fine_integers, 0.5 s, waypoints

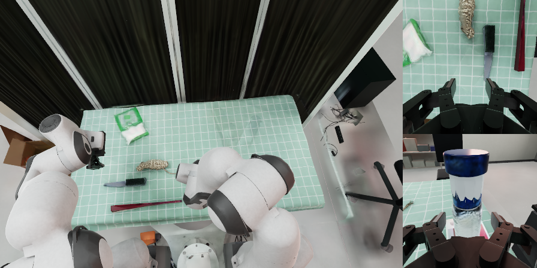R 283 -247 79, -17 -92 -36, -98 18 0, 72. L 407 373 202, 0 -10 -100, -100 -6 0, 49. Camera 51 -33 1179, 42 -2 -91, -4 -100 0
28325,-24653,7856,13142,-15794,8928,7203,40658,37269,20206,22388,-21029,1044,4927

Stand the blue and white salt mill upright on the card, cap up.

29587,-18683,12922,12949,-15798,8944,7161,40658,37276,20226,22381,-21034,1041,4909
